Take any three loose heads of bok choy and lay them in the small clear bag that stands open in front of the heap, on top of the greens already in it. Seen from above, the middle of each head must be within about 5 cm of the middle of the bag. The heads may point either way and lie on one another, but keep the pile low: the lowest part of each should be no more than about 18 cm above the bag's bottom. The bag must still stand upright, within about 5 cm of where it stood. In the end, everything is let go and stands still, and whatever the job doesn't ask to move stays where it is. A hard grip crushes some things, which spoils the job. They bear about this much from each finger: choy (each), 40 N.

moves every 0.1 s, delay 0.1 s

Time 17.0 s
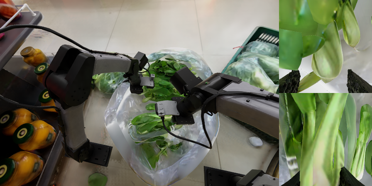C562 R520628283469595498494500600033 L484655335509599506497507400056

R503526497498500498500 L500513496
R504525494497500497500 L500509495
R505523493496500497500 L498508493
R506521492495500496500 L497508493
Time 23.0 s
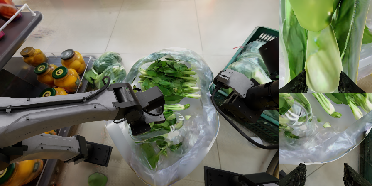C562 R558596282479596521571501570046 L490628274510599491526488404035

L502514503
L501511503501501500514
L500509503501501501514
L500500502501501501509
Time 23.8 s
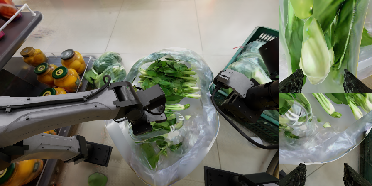C562 R558596282479596521571501570046 L492622275512599492525489404048

L464442519504500499500
L442456529505499500500
L432468535506500500500
L428478538506502499500
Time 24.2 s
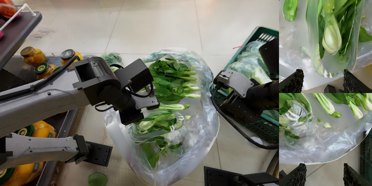C562 R558596282479596521571501570046 L481605285519598499531493405048

L429482537507504499500
L436487531505507499500
L445489526505509498500
L461490518503510498500
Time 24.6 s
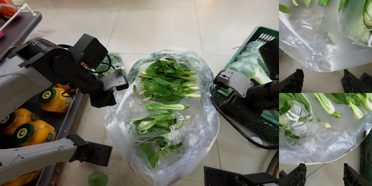C562 R557596282479596521571501570046 L458599299521598507536499407048

L475489514504510497500
L490491506503509497500
L497496501501507498500
L500498498500505499500
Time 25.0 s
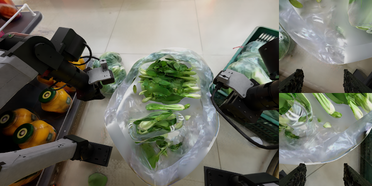C562 R557596282479596520571501570046 L452597303523597509531501405048

L500498499500503499500
L500498499
L500498499
hold
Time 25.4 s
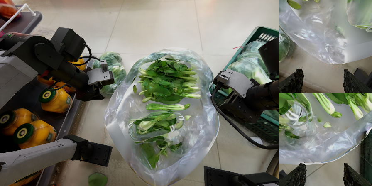C562 R557596282479596520571501570046 L452597303523597508529501404048

hold
hold
hold
hold
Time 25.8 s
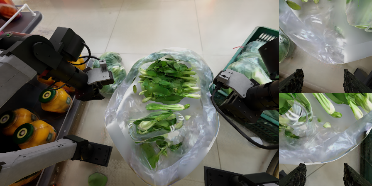C562 R557596282479596520571501570046 L452597302524597508528501404048

hold
hold
hold
hold
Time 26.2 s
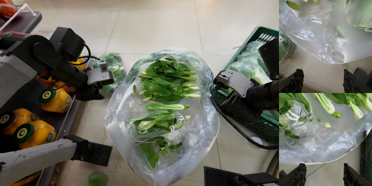C562 R557596282479596520571501570046 L452597302524597508528501404048

hold
hold
hold
hold
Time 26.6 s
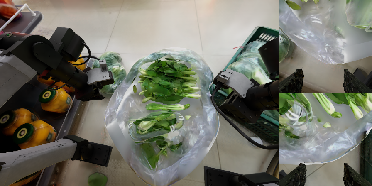C562 R557596282479596520571501570046 L452597302524597508528501404048

hold
hold
hold
hold
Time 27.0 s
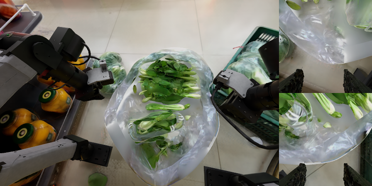C562 R557596282479596520571501570046 L452597302524597508528501404048

done
